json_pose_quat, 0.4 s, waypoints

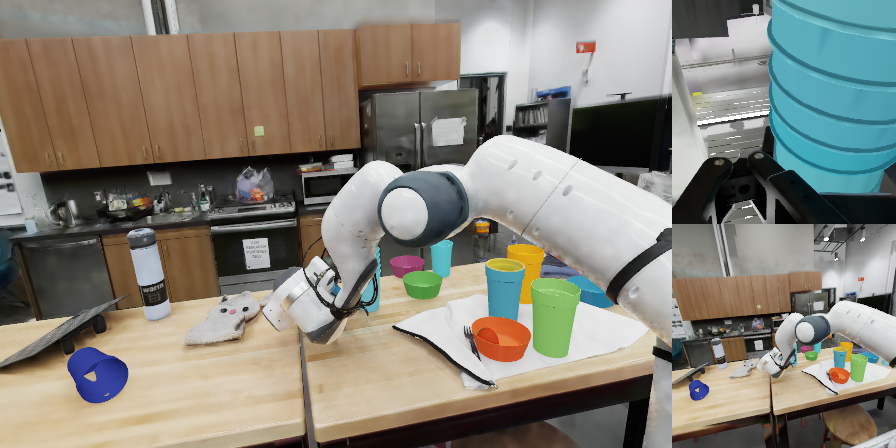R 676 151 212, 34 -86 39, 93 36 -2, 71. Camera -199 452 489, 94 -23 -24, -26 -96 -8
{"arm": {"position": [0.676, 0.151, 0.212], "rotation": [0.685, 0.305, 0.458, -0.478], "gripper": 0.071}}

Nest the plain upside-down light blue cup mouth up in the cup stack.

{"arm": {"position": [0.673, 0.150, 0.201], "rotation": [0.680, 0.319, 0.456, -0.477], "gripper": 0.031}}
